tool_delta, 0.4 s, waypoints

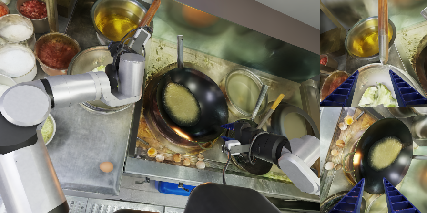R 510 681 219, -28 87 41, -27 -48 84, 41. L 119 684 503, 6 58 81, 93 26 -26, 67. Camera 963, 32 87 37, 94 -35 0

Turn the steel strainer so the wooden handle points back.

R500501500500500500499 L503497495500500499501
